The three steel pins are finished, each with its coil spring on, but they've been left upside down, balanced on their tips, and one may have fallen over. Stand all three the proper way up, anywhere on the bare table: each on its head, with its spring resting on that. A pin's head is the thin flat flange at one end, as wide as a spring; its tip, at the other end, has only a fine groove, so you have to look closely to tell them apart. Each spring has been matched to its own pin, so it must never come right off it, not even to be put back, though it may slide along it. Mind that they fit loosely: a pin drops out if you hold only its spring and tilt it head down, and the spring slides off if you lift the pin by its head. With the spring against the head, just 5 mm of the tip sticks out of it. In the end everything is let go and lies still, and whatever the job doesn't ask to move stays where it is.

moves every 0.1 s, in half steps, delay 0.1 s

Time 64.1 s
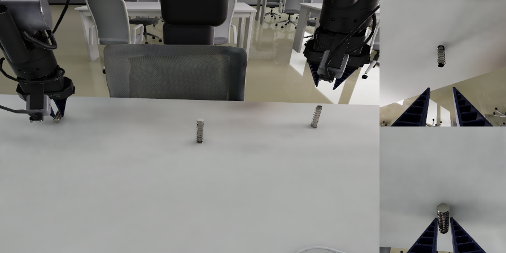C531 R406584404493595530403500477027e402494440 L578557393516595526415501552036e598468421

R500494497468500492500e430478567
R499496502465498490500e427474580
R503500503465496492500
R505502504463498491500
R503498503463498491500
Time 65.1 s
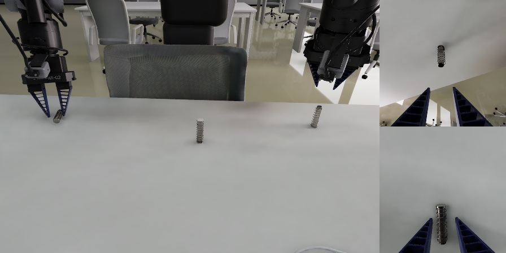C531 R406583401508594467403500477035e383485476 L578557393516595526415501552036e598468421

R501500506465500492500
R501502506466500491500
R501502506466500491500
R496504505465502492500e528520564
R496506505466502491500
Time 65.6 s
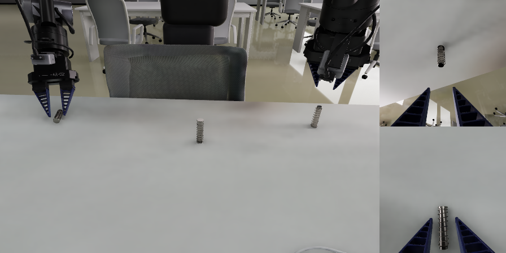C531 R407582401515576437403500476035e385485494 L578557393516595526415501552036e598468421

R495506506466502491500
R495506506465502492500
R498510509466502491500
R498510506466500491500
R499510504465500492500
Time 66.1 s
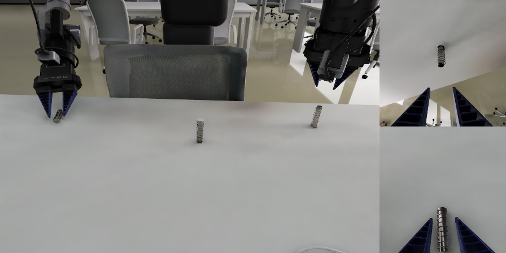C531 R406582400520549415403501477035e391492501 L578557393516595526415501552036e598468421

R498512506465500492500
R498512506483500496500
R497510503
hold
hold
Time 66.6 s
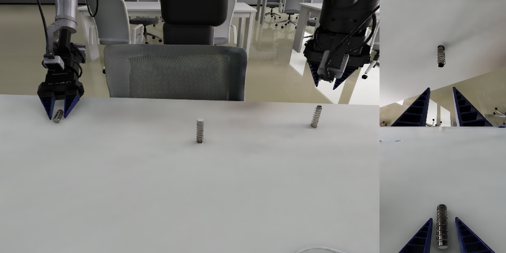C531 R406583401522532408403501477035e396499499 L578557393516595526415501552036e598468421

hold
hold
R498500499500500500472
R498500499500500500472
R500500500500500500485
R499500502500500500494
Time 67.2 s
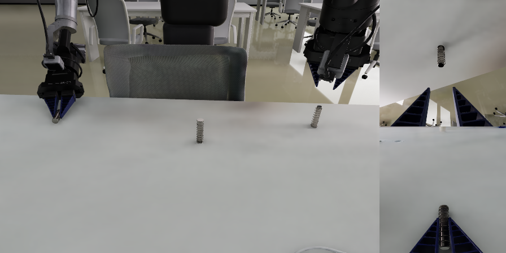C531 R406583401522531408403501477015e396499499 L578557393516595526415501552036e598468421

R499502502500500500494
R500500500500500500493
R503496497517500504490
R502494494532500508490
R505490494537500509490
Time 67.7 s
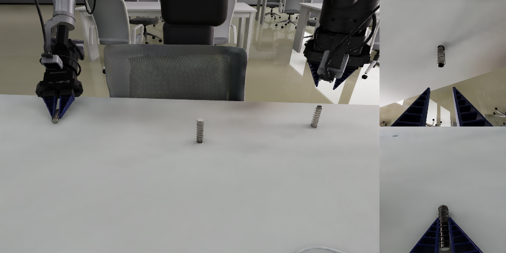C531 R406583400521540411403500478015e394496499 L578557393516595526415501552036e598468421

R508488491535500508490
R509488489535498508490
R507488488535498508490
R506488487535500508490
R507486485535500508490
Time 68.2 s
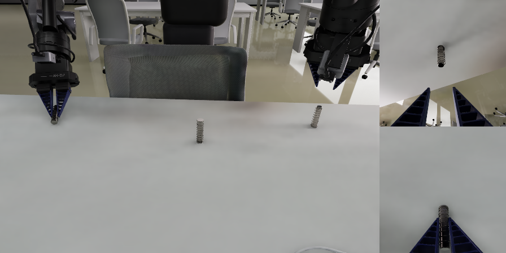C531 R406581399517567428403500477015e388488499 L578557393516595526415501552036e598468421

R507486485535498508490
R508488483534498509490
R507492485534498509490
R507492485535498508490
R501492486537500509490
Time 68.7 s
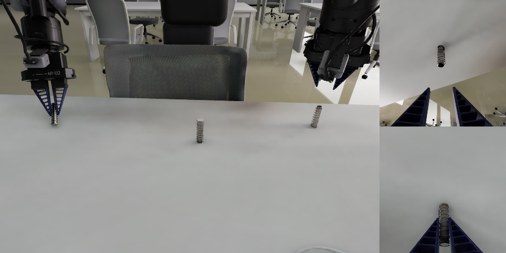C531 R408579396510590458403500478015e383486480 L578557393516595526415501552036e598468421

R503494484537500509490
R504496483534498509490
R504498485534500509490
R504500485537500509490
R503500487537500509490
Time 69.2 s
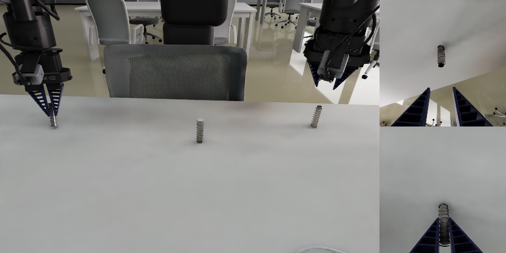C531 R408579394502600491403500477015e389489456 L578557393516595526415501552036e598468421

R501502486537502509490
R502504488537502509490
R502504488537502509490
R500504490537502509490
R499500494521502506490
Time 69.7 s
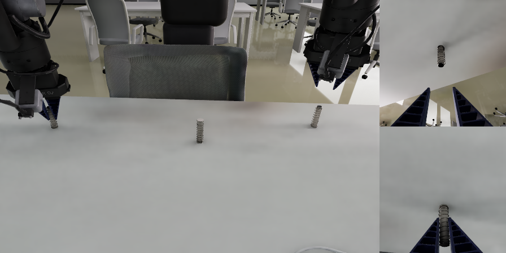C531 R409580391494597525403500476015e407491432 L578557393516595526415501552036e598468421

R496496499507502503490
R495500503
hold
hold
hold
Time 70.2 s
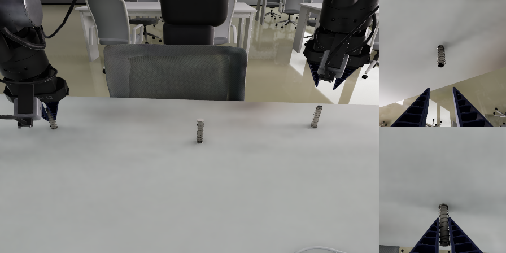C531 R409579391493595531403500477015e415489425 L578557393516595526415501552036e599468422

R500500500500500500522 L484502497485502509508
R500500500500500500522 L469504493473504517508
R500476500500500500516 L454508496471508520505
R500450500 L444510496470508522500
R500436497 L443510498471508520500
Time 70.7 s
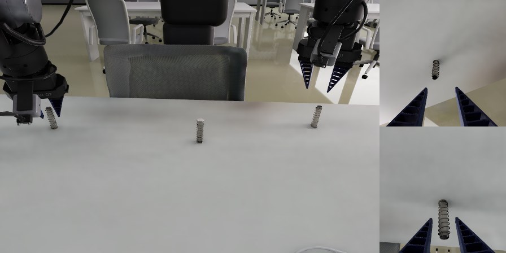C531 R409577391492595532403499477036e414489425 L573558391507599509416501554044e604466427

R503432497 L447510498475506518500
R503446497 L459506500483506515500
R503452497e472462500 L453506498480506515500
R503448497e471454497 L439510492472506521500
R495466496 L433512497473506524500
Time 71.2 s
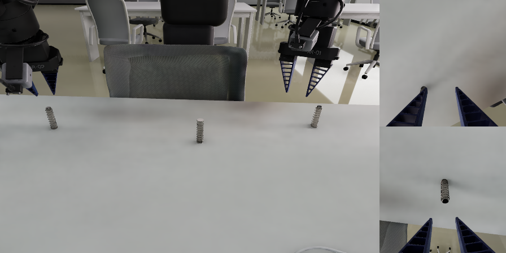C531 R409561391493595531403500478036e406482427 L558560388489598483419501558044e611466434

R501492498 L437510498471506523500
L434510498471508523500e512538533
Re494482498 L435512501476508524500e509548533
Re493478497 L432512499474506525500
R494498498 L433512497473506527500
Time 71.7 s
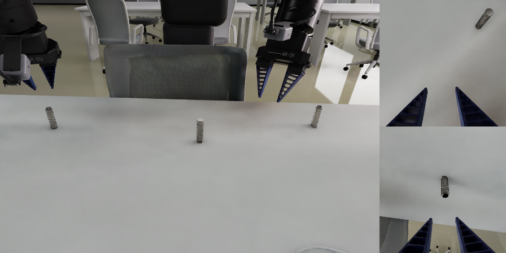C531 R410559391493595531403501477036e404478426 L542563385469586460422501563044e614472441

L433514500476506527500
L438514497476504524500
L440512495474504525500
Re494474495 L446514497477504525500
Re494474495 L470514499487500516500
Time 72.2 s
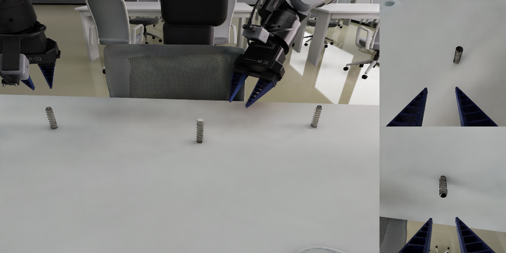C531 R409558391493595531403500477036e404476426 L522564383446560442427500568044e611491453

R492498501 L477510497490500512500
L472506493486502514500
L474510497489502514500
L481510498490502510500
L493506497495500503500
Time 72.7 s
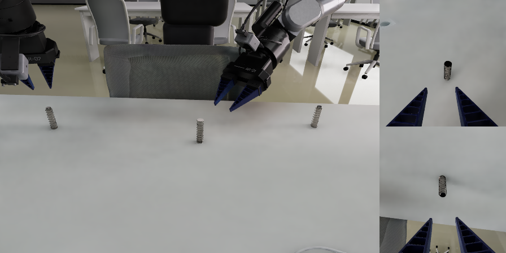C531 R409558391492595531403500477036e403474425 L515566382437546437429499570044e606502462

Re498480496 L494506498496500505500
Re499478494 L490504497491502508500
R496498499 L490506500491502508500
L493508499494500508500
L493506499492500507500
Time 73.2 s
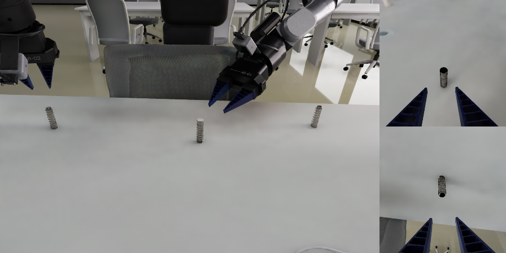C531 R409558391492595531403500477036e403471425 L511566381433536435430499572044e601508467

L493506499492500507500
L496506499496500505500
L501506498
Re500488497
Re500488497
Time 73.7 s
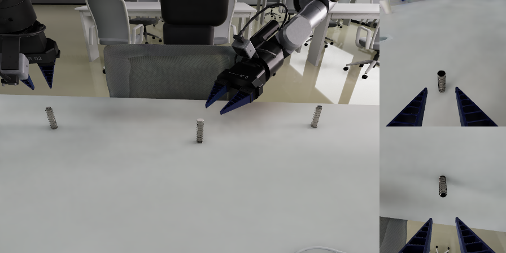C531 R409558391493595531403500477036e403471425 L509567381431531434430498572044e597512470

R496500499
hold
hold
hold
hold
hold
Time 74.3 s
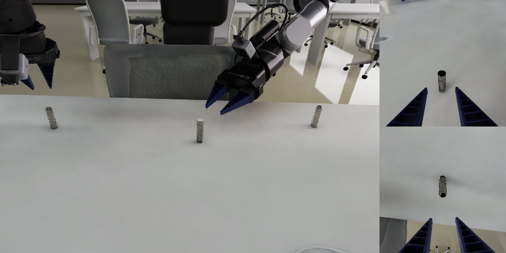C531 R409558391492595531403500477036e403470424 L509567381431531434430499572044e597512470

hold
L494522495500500500492
L486544489500500500492
L479552478
L476546473
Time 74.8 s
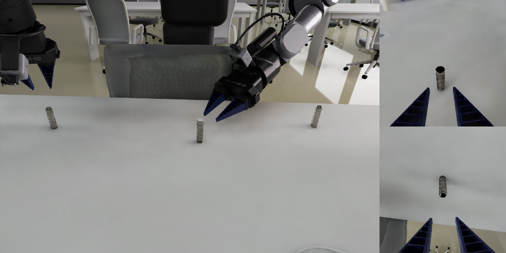C531 R409558391492595531403500477036e403470424 L507573379431530434431499572037e592515469

L480534476
L482520478
L480508476
L478502480
L488502490
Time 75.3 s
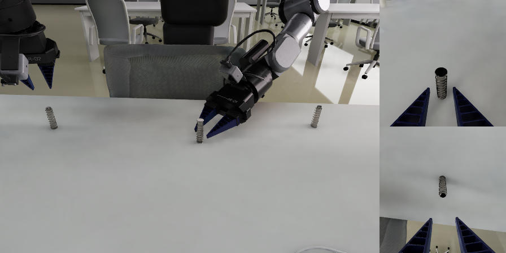C531 R409558391492595531403500477036e403470424 L502579374431530434430499572037e584519464

L498500496500500500471
L501500498500500500471
L498500499500500500485
L498500499500500500493
L498500499500500500493
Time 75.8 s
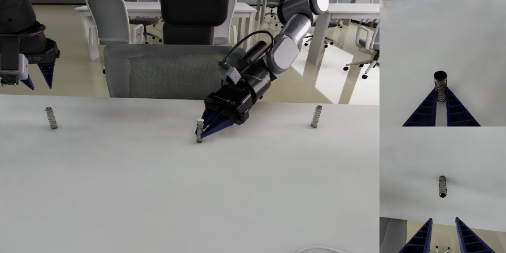C531 R409558391492595531403500477036e403470424 L501579373431530434430499572015e584518462

L501500498500500500493
L500490500503500497490
L500482500505500494490
L497474500513500487490
L496474502519500479490
L492476501510504488490
L487486503
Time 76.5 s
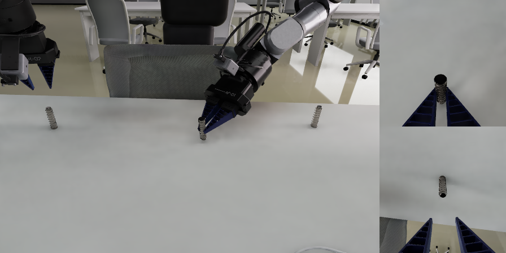C531 R409558391492595531403500477036e403470424 L502575373436545437430500571015e591512454

hold
hold
hold
L505502509512502489490
L512504520523504478490
L511494524521510474490
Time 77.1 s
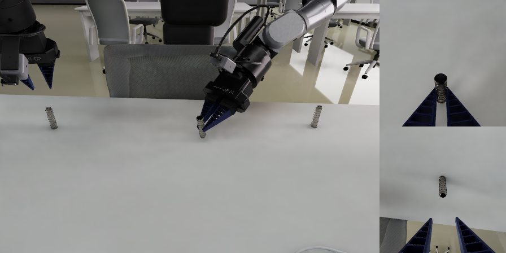C531 R409558391492595531403500477036e403470424 L502576375438553442431499572015e594507447

L511498534523510472490
L517500537521510471490
L519500541521510471490
L523502544521510471490
L525500549521510471490
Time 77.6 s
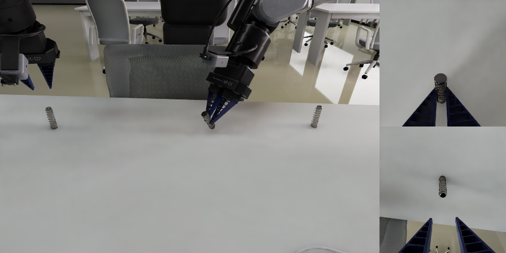C531 R409558391492595531403500477036e403470424 L508577384453579461435499576015e595490429

L529502549521510471490
L528502551521510471490
L527504550520508469490
L525502549520508469490e466496475
L523504544520510469490
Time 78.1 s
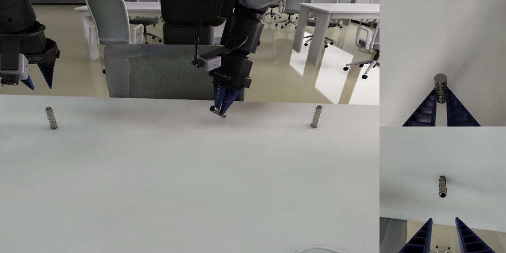C531 R409558391492595531403500477036e403470424 L516578398476595482441500581015e588483420

L521504538520508469490
L520510529520508469490
L518514525520508469490
L512510510511504480490
L508510506509504479490
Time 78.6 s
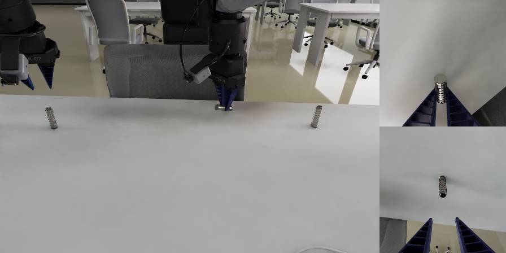C531 R409558391492595531403500477036e403470424 L521580408501600501446500584015e575484414

L511514512514506473490
L505510507509504482490
L510508500511504480490
L509508508515508471490
L504506501508504481490
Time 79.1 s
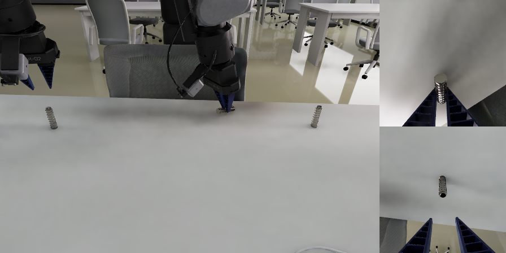C531 R409558391492595531403500477036e403470424 L523583411522597512451500587015e563486412

L503502497502500494522
L504500498501500498522
L500498500493500515515
L498494499485500529500
L498496506484502533500
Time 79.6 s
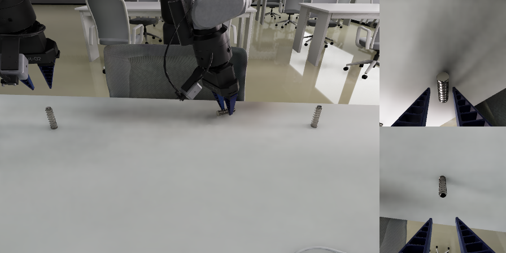C531 R409558391492595531403500477036e403470424 L523583409520598509451502587036e562486413

L492500509485502534500e591504524
L497500507485500534500e590506534
L495500509485500534500
L497498507484500533500
L497498510484500533500
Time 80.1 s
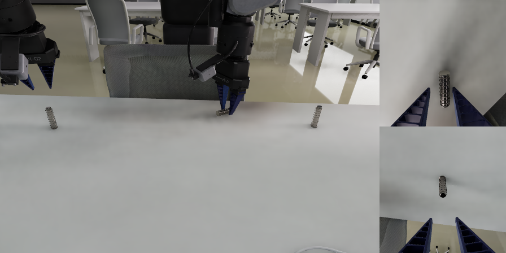C531 R409558391492595531403500477036e403470424 L523583409489599492451501587036e585485420

L497500510484500533500
L498500509485500534500
L498500509485500534500
L499500507484500533500
L499502507484500533500
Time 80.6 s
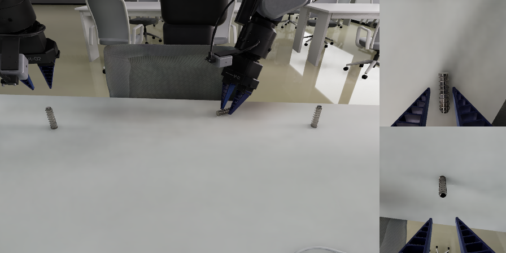C531 R409558391492595531403500477036e403470424 L522582408462590478452501588036e602485432

L502502507485498534500
L506506505486498533500
L507508503485498531500
L506506502485496531500
L506508502485496531500
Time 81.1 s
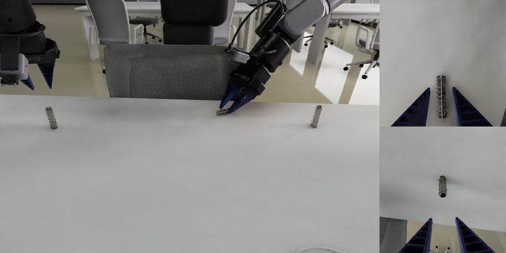C531 R409558391492595531403500477036e403470424 L520582409433565464453500588036e611491454

L507508501485498531500
L510510500483498530500
L508510499482496532500
L510512500483496530500
L511512499490498515500
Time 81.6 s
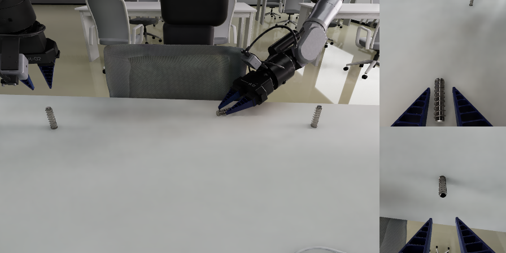C531 R409558391492595531403500477036e403470424 L519582409417535455452499588036e606504473

L511510499
L503500500
hold
hold
L500500500500500500472
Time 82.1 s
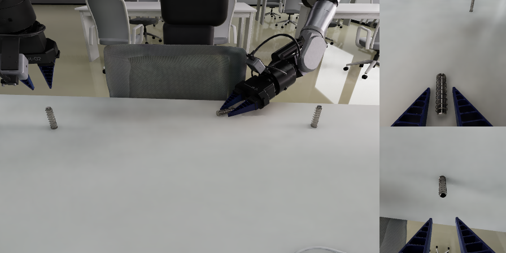C531 R409558391492595531403500477036e403470424 L521583409417530454452499587036e603507475

L500500500500500500472
L500500500500500500485
L500500500500500500493
L500500500500500500493
L500500500500500500493
L497496500508500486490
L494492498515500471490
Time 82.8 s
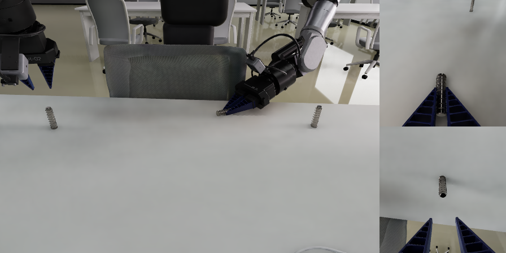C531 R409558391492595531403500477036e403470424 L521583409417533454451499587015e604506473

L490488497516500467490
L485488496518502468490
L483486496518502468490
L485486496516502467490
L484486497518502468490
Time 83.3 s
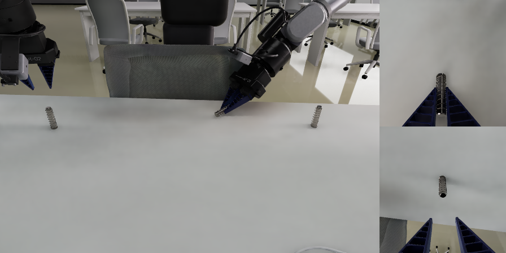C531 R409558391492595531403500477036e403470424 L519582408433563462450500587015e610493456

L484486495518502468490
L485486493516504467490
L485488493515504469490
L486488492515504469490
L488490490515502466490
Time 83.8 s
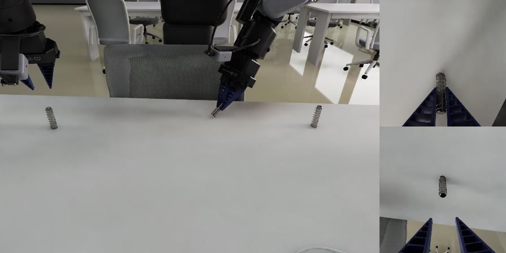C531 R409558391492595531403500477036e403470424 L516579408456586476450499587015e601484431

L489492486515502466490
L491492485515502469490
L493494484514500467490
L493498484515500466490
L490498484515500466490
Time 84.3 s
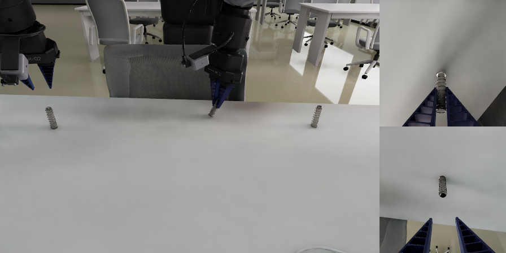C531 R409558391492595531403500477036e403470424 L514578407485599493451499587015e581481415

L492498481514500467490
L491500482514500467490
L493502484515498466490
L491504485516498467490
L494504485515498466490
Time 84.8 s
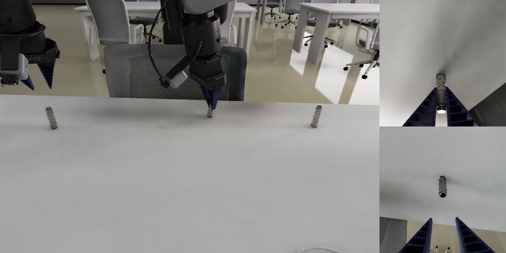C531 R409558391492595531403500477036e403470424 L512578406513599507452500588015e557481410

L500502487506496479490
L500500490499496494490
L505498494
L503498497
hold
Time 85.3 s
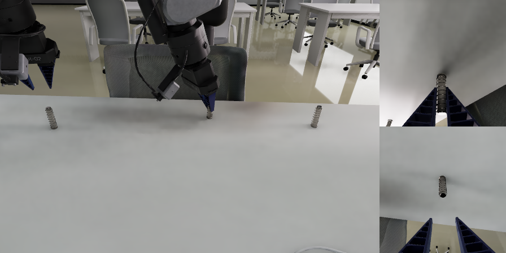C531 R409558391492595531403500477036e403470424 L511579404527595514451501587015e543483412

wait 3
L501500498500500500522
L501500498500500500522
L500500500500500500515
hold
hold
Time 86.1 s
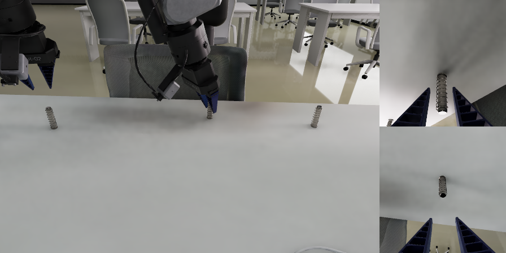C531 R409558391492595531403500477036e403470424 L511578404527595514451501587036e543483411

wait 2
L500476500
L500450500
L496428499
L496418502
L496428499
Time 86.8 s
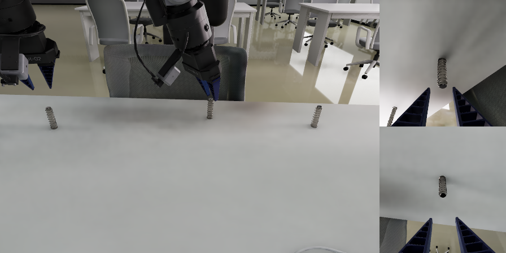C531 R409558391492595531403500477036e403470424 L512567404527595514451501587036e546478409

L496442499
L497468500
L497490500
hold
hold
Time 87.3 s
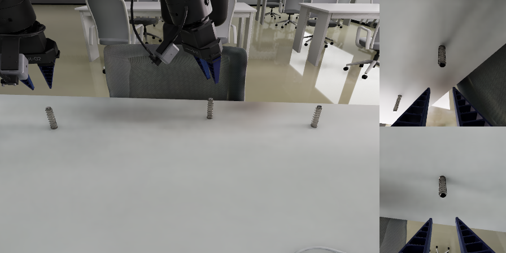C531 R409558391492595531403500477036e403470424 L511558404527595514452501588036e548472407

hold
hold
hold
hold
hold
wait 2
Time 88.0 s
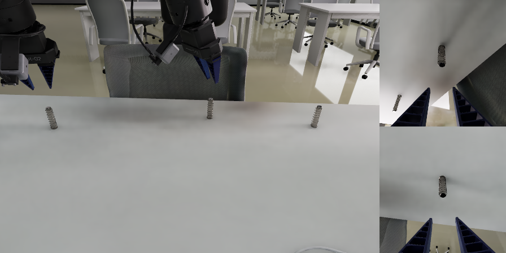C531 R409558391492595531403500477036e403470424 L511558404527595514452501588036e548472407

hold
hold
hold
hold
hold
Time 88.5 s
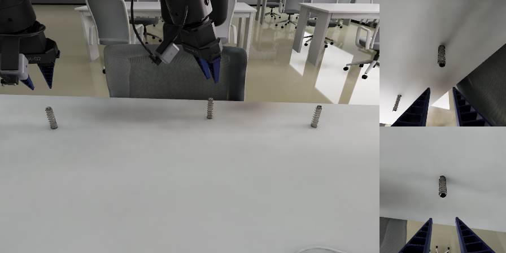C531 R409558391492595531403500477036e403470424 L511558404527595514452501587036e548472407

done
